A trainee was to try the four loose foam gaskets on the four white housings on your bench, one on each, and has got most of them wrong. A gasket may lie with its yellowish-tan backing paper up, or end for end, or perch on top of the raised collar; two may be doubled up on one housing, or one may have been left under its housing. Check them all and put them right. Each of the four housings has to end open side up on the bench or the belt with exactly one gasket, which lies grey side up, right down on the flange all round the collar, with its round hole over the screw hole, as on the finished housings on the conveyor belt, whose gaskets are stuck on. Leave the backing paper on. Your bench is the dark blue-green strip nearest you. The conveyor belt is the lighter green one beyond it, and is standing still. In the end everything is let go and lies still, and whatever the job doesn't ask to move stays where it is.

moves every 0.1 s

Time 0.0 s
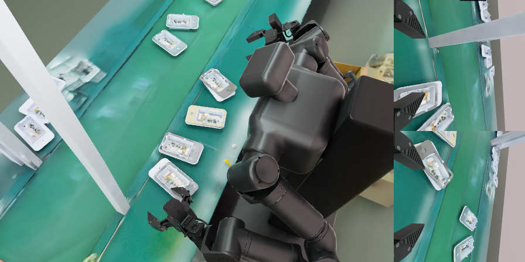C561 R556775511419558510511499599108e643750426 L463777335440556556568500573108e584735278

L500501508497504501500
L500503517495508502500
L501504529493512502500e470491468
L501505535491515503500e459492463
L504506537490517503500
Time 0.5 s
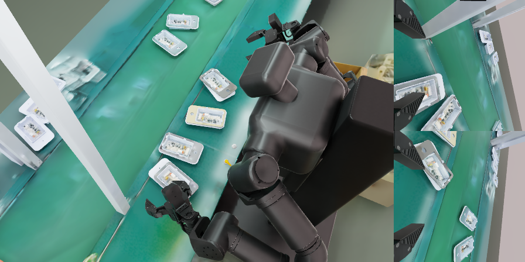C561 R556775511419558510511499599108e643750426 L463779346448561559580512559108e571733268

L503506535490516503500
L502504535491516503500
L502504535491516504500
L503504534491516505500
L505505534491517504500
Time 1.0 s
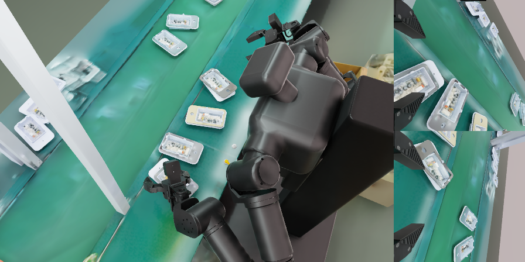C561 R556775511419558510511499599108e643750426 L465782363460569561592526530108e543733260

L505505533491517504500
L504505533491516505500
L505505532491516505500
L506505531491517505500e427475510
L506505530491517505500e428470517
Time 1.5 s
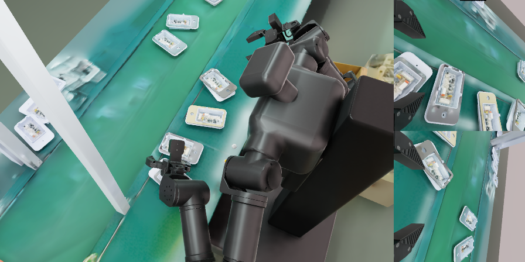C561 R556775511419558510511499599108e643750426 L468785380472576559593536498108e509728262

L504505529491517505500
L505505529491517505500
L507505531491517506500
L511504532492517505500
L512505530492517504500
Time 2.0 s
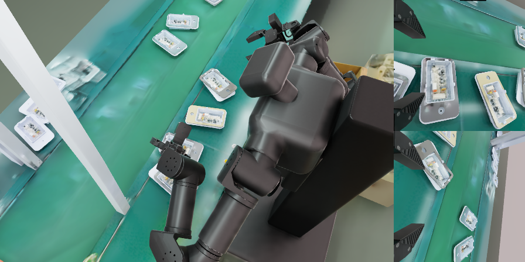C561 R556775511419558510511499599108e643750426 L472788394482583553584542465108e489732278

L509505527492516504500
L509505526492516504500
L510505526492516504500
L510505525492516504500
L510506525492517504500
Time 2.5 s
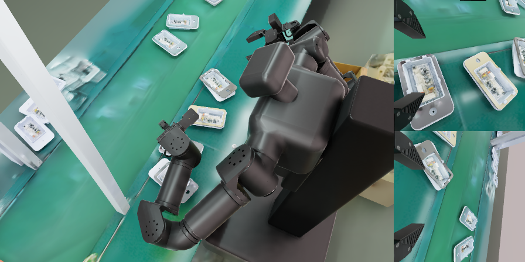C561 R556775511419558510511499599108e643750426 L478790407490589545566540436108e477733297

L509506524491517504500
L509505524491516504500
L509505524492516503500
L510505523492516503500
L509505522491516503500
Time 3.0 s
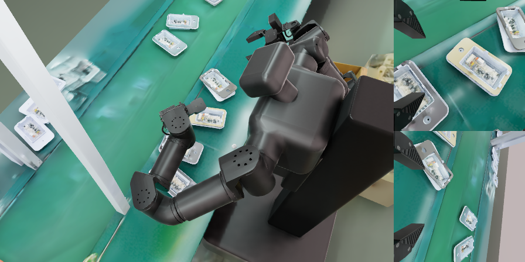C561 R556775511419558510511499599108e643750426 L484793419497595532541531414108e470731317

L510505522491516503500
L509505521492516503500e497497538
L511505521492516502500e499497538
L511506521491515500500
L511505520491516500500
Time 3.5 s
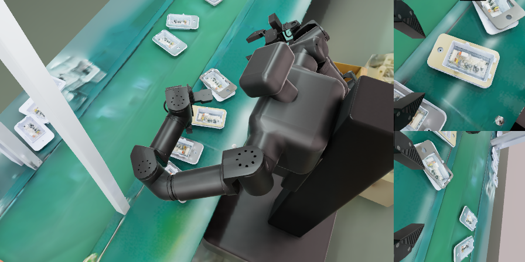C561 R556775511419558510511499599108e643750426 L491796430503598517512517402108e469728337

L510505519492515501500
L506503512495509501500
L505503509495507500500
L506503509494508500500
L507502511495508500500
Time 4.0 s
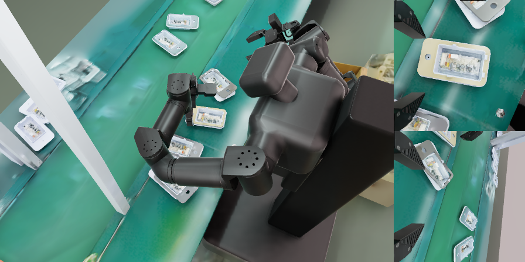C561 R556775511419558510511499599108e643750426 L496797436505600507493507400108e471725351

L504502508496507500500
L501502504498504500500
L501502503498503500500
L503502503498503500500
L504501505498503500500
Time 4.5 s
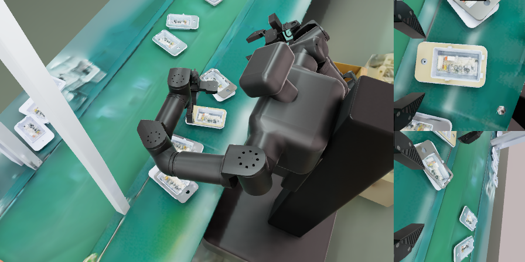C561 R556775511419558510511499599108e643750426 L498798439505600502485503401108e473724357

L503501504498504500500
L503501504498504500500e503492511
L502501503497503500500e503492511
L500501502
hold
